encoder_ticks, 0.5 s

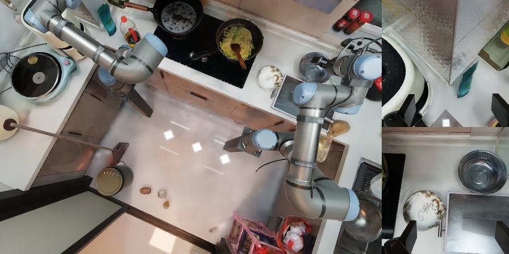R joints -71 -53 -111 -76 81 15, 376 -546 1246, 51 1 -86, 1 -100 0, 88. L joints -9 -48 -114 -79 71 32, 262 752 1237, 40 39 -83, 69 -73 -1, 87. Camera -243 -147 2030, 14 6 -99, 40 -92 0
1235,1443,786,1181,2972,2214,88,1949,1497,746,1151,2851,2416,87

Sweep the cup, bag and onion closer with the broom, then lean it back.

1235,1443,786,1181,2972,2214,88,2236,1532,712,1204,2875,2333,88
